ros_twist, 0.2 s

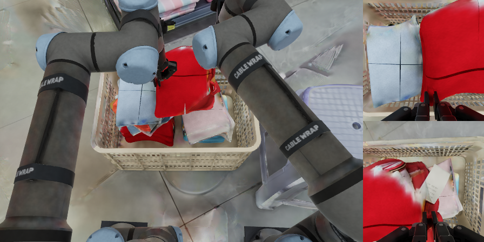R 552 -37 499, -1 18 -98, 6 -98 -18, 10. L 470 135 498, 0 -3 -100, 6 -100 3, 9. Camera 56 42 1164, 40 2 -92, 3 -100 -1

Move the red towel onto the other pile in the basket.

right_twist: {linear: {x: 0.004, y: -0.061, z: -0.003}, angular: {x: -0.02, y: 0.00, z: 0.00}}
right_gripper: {position: 0.000}
left_twist: {linear: {x: 0.005, y: -0.056, z: 0.000}, angular: {x: 0.00, y: 0.00, z: 0.00}}
left_gripper: {position: 0.000}
